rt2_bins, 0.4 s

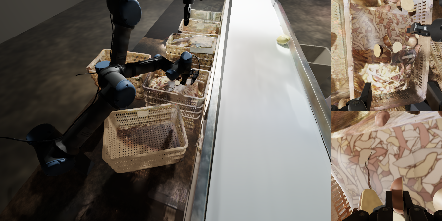R 543 488 305, 0 32 -95, -21 -93 -31, 14. L 474 680 665, 6 -29 -96, 1 -96 29, 62. Camera 670 -434 1122, -18 59 -79, 95 30 0

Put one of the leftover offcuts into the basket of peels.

0 128 134 104 128 128 128 244 128 136 128 127 129 126 76
